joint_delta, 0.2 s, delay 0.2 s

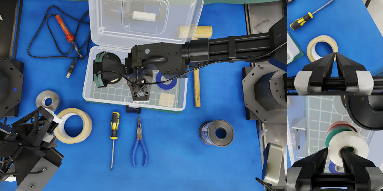R joints -2 27 -2 -1 66 -4, 21 -14 66, 0 -2 -100, 100 5 0, 23. L joints -33 -17 33 1 54 2, -171 199 175, -16 -25 -95, -82 57 -1, 0. Camera -136 3 669, 19 -5 -98, 1 -100 5

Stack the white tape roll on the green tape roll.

R505503500501488501477
